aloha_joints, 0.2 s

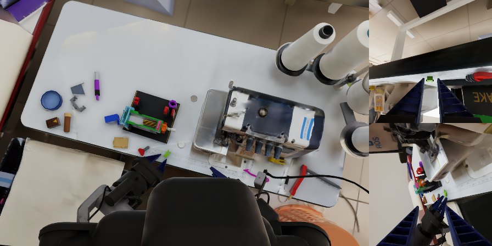R joints 46 -35 22 -125 65 -18 70, 175 -95 137, 72 57 -41, -36 -20 -91, 49. L joints 18 34 -38 -114 11 26 -87, 226 80 14, 50 -45 -74, 66 75 0, 26. Camera 145 -1 1159, 18 0 -98, 0 -100 0
[0.313, 0.597, -0.661, -1.983, 0.200, 0.455, -1.519, 0.25, 0.796, -0.619, 0.391, -2.189, 1.135, -0.313, 1.226, 0.47]

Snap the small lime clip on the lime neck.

[0.297, 0.584, -0.667, -1.965, 0.202, 0.453, -1.517, 0.24, 0.796, -0.619, 0.391, -2.189, 1.135, -0.313, 1.226, 0.48]
